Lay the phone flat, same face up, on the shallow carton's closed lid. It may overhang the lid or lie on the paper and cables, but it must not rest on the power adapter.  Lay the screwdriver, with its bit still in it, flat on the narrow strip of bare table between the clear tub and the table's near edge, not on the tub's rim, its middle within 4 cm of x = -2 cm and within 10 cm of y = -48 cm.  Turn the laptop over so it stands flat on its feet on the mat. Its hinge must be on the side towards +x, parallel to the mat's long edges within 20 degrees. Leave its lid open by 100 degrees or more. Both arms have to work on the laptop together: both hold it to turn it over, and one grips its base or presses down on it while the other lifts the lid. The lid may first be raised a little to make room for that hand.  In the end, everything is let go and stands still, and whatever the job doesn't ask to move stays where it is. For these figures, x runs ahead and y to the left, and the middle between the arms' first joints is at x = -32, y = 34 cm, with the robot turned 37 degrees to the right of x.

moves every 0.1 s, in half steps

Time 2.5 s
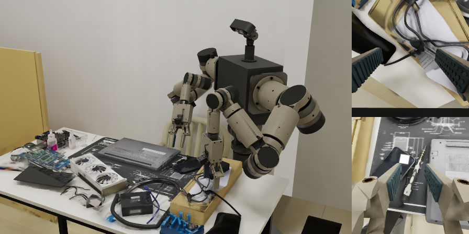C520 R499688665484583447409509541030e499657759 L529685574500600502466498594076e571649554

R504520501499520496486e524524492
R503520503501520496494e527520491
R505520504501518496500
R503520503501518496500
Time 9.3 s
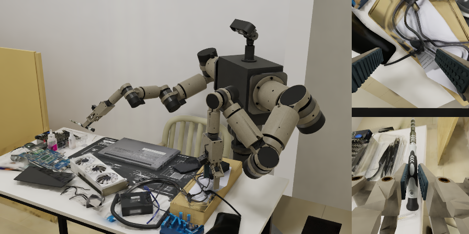C520 R377699755428569513537522590015e482661784 L529685574500600502466498594076e571649554

R496516492
R498514495
R499514497
R500514500
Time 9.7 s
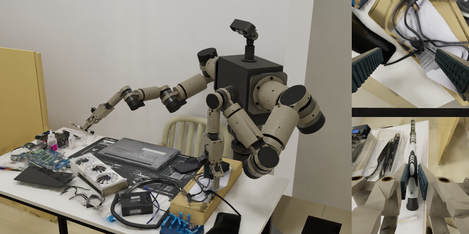C520 R377702754428569513537522590015e483661782 L529685574500600502466498594076e571649554

R498514499
R498512499
R500510500
R500512500
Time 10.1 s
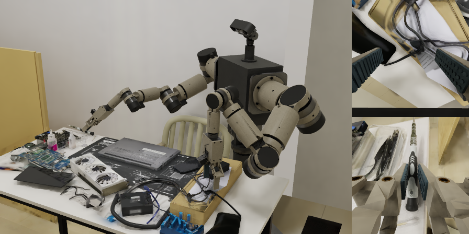C520 R376704754428569513537522590015e483662782 L529685574500600502466498594076e571649554

R500512500
R500510500
R500506500
hold
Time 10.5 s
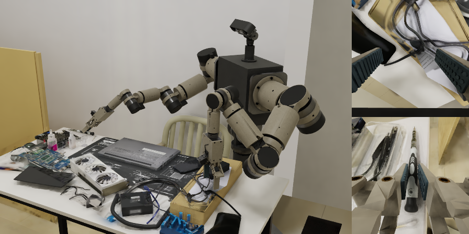C520 R376705754428569513537522590015e484662782 L529685574500600502466498594076e571649554

R502502501500500500514
R502502501500500500514
R500500500500500500511
hold
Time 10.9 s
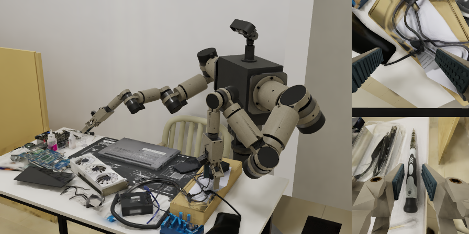C520 R376706754428569513537522590027e484662782 L529685574500600502466498594076e571649554

hold
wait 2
R502478501
R503456499501498503500
R507452494504494508500
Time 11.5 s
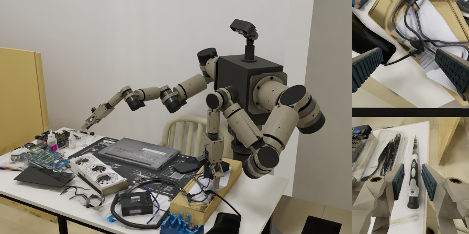C520 R377700753427567512536522591027e483663783 L529685574500600502466498594076e571649554

R514454492507492511500
R523458489509488516500
R529462485511484521500
R533466485515482523500
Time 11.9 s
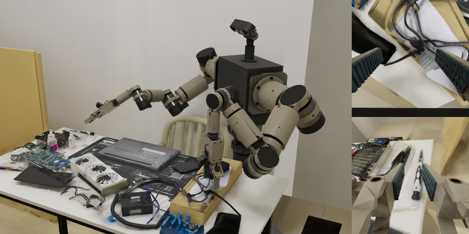C520 R382690751417556509523519595027e486670789 L529685574500600502466498594076e571649554

R536466483516482525500e532552522
R536466483514482524500e534550523
R538470482514482524500
R537466481516482525500
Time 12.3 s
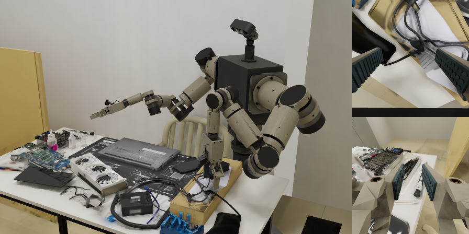C520 R389683747408540503509512599027e492679794 L529685574500600502466498594076e571649554

R537466481516482525500
R537466481514482524500
R537466481514482524500
R536466483516482525505
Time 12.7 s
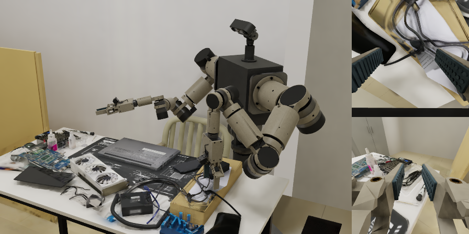C520 R398673743402519492492499600027e496684803 L529685574500600502466498594076e571649554

R536466483516482525505
R537464481516482525500
R538466482516482525500
R538466484514482524500
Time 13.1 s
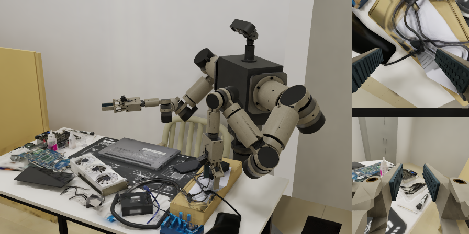C520 R405666739402503482481486597031e498686811 L529685574500600502466498594076e571649554

R536466483514482524500
R537466481516482525500
R537464481516482525500
R536464483516482525500
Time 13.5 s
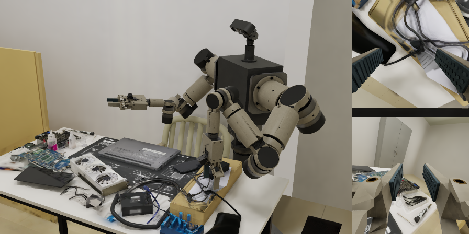C520 R414657734407486466471469590031e499685822 L529685574500600502466498594076e571649554

R536466483514482524500
R536466483514482526500
R536464483516482527500
R536464483516482525500
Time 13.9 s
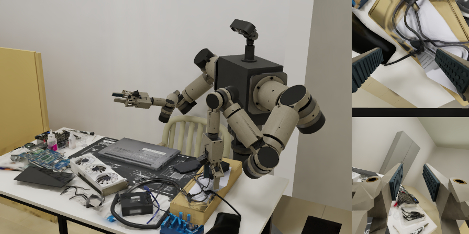C520 R422649730417473451467453581031e498682831 L529685574500600502466498594076e571649554

R536464483516484525500
R521480490508492514500
R504496499
hold
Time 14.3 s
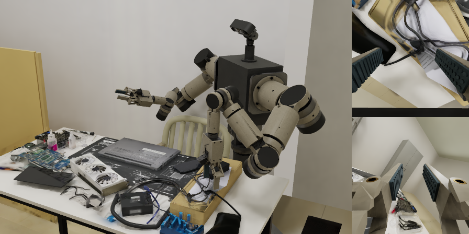C520 R426646728423469445467446577031e497679835 L529685574500600502466498594076e570649554

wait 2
L492502510e493500506
L472508535505496498500e475502521
L449516569510494495500e453502540
L432520603513492494500e436498559
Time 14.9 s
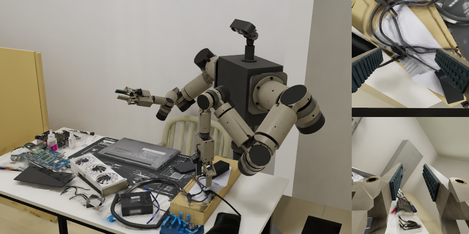C520 R426646728423469445467446577031e497679835 L523687582501600506464495593076e565649558

L422520627509490493500e424492579
L420518643505490493500e420484596
L425514652502490494500e424478608
L432512650497492497500e432470616
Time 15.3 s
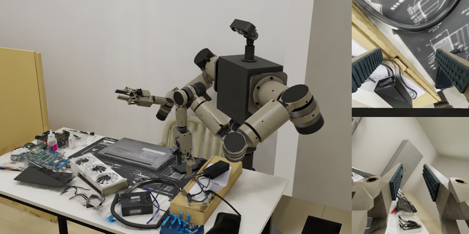C520 R426646728423469445467446577031e497679835 L504692615506599510455493589076e548645581

L443508643492492499500e445462616
L454502626489492502500e458460608
L465498602487494506500e472464594
L476496576490496505500e485472571
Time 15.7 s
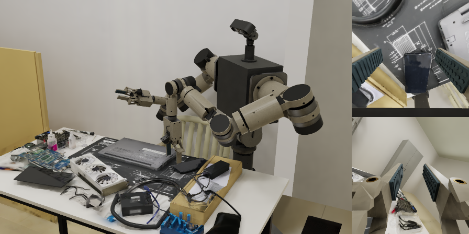C520 R426646728423469445467446577031e497679835 L495692640503600503450499587076e539638602

L486496544494498504500e491482541
L496498516e498494512
hold
hold
